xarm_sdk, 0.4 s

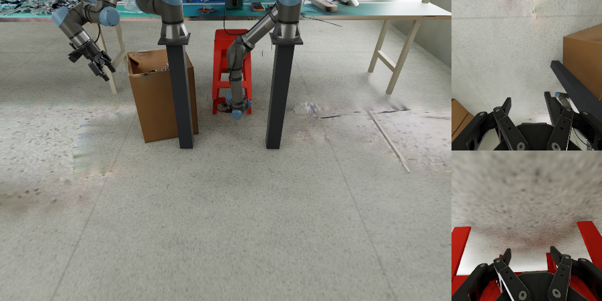R 419 -4 -689, 69 1 -72, -1 100 0, 87. L -359 557 -50, 0 -45 -89, 100 0 0, 88. Camera -1612 -3 553, 76 2 -64, 1 -100 -1
right.set_servo_cartesian([418.7, -4.3, -689.2, 179.7, 43.5, -179.5])
right.set_gripper_position(847)
left.set_servo_cartesian([-358.7, 556.6, -50.0, -179.9, 26.7, 90.2])
left.set_gripper_position(850)

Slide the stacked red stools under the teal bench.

right.set_servo_cartesian([445.5, -4.5, -688.6, 179.7, 43.8, -179.6])
right.set_gripper_position(849)
left.set_servo_cartesian([-358.7, 556.7, -49.9, -179.9, 26.7, 90.2])
